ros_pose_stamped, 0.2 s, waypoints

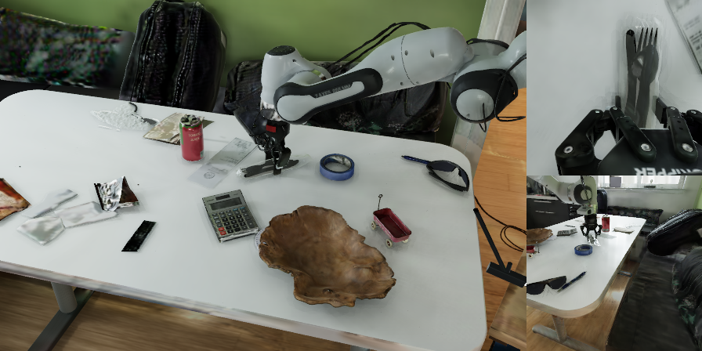R 791 131 11, 4 2 -100, 88 -48 2, 50. Camera 93 1123 872, 48 -65 -59, -80 -60 1
pose: {position: {x: 0.7907, y: 0.1309, z: 0.0109}, orientation: {x: 0.861, y: 0.509, z: 0.022, w: 0.000}}
gripper: {position: 0.0496}

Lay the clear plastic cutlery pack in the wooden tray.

pose: {position: {x: 0.7871, y: 0.1309, z: 0.0118}, orientation: {x: 0.861, y: 0.509, z: 0.018, w: 0.001}}
gripper: {position: 0.0090}
